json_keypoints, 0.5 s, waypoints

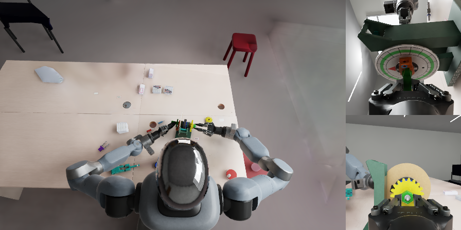R 488 -118 117, 18 98 0, 98 -18 2, 24. L 508 14 115, 58 -82 6, 10 -1 -99, 18. Camera -116 27 1247, 52 0 -85, 2 -100 1
{"right": {"points": [466.3, -236.2, 116.8, 467.0, -114.3, 117.0, 509.9, -122.3, 117.6]}, "left": {"points": [439.1, 111.4, 106.9, 510.1, 13.4, 95.8, 506.4, 13.7, 133.4]}}

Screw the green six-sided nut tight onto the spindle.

{"right": {"points": [466.7, -236.4, 117.7, 478.8, -116.7, 121.0, 497.4, -120.0, 114.2]}, "left": {"points": [439.1, 111.4, 106.8, 509.2, 13.5, 104.6, 507.2, 13.7, 124.5]}}
